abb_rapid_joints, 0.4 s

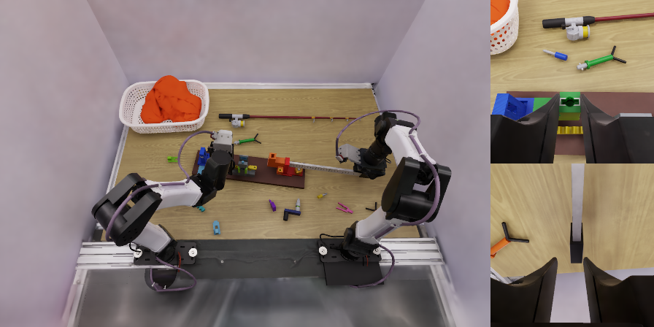R joints -16 91 65 -65 -2 -98, 255 -408 85, -1 5 -100, 99 -14 -1, 30. L joints -44 84 29 36 -35 -11, 336 107 116, 96 -13 -26, -14 -99 0, 24. Camera -183 49 938, 49 -1 -87, -1 -100 1
T_ROB_R: MoveAbsJ [-16.4,91.3,65.2,-64.7,-2.0,-98.3], vmax, fine, tool0;
T_ROB_R: g_MoveTo 30.4;
T_ROB_L: MoveAbsJ [-44.4,84.1,29.4,36.1,-35.1,-10.9], vmax, fine, tool0;
T_ROB_L: g_MoveTo 23.9;

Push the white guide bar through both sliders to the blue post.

T_ROB_R: MoveAbsJ [-15.8,91.6,66.8,-64.9,-1.9,-97.5], vmax, fine, tool0;
T_ROB_R: g_MoveTo 30.2;
T_ROB_L: g_MoveTo 0.0;
